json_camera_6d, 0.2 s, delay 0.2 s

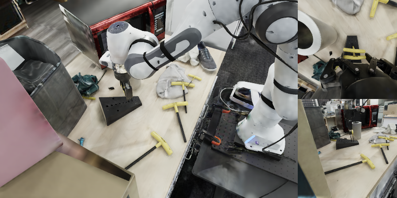R -107 -32 938, -2 59 81, 36 75 -55, 80. Camera 824, 0 -62 -79
{"arm": {"position": [-0.107, -0.032, 0.938], "rotation": [0.932, -0.283, 0.228, 0.363, 0.754, -0.548], "gripper": 0.080}}

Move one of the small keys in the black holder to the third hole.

{"arm": {"position": [-0.111, -0.049, 0.913], "rotation": [0.932, -0.283, 0.228, 0.363, 0.754, -0.548], "gripper": 0.069}}
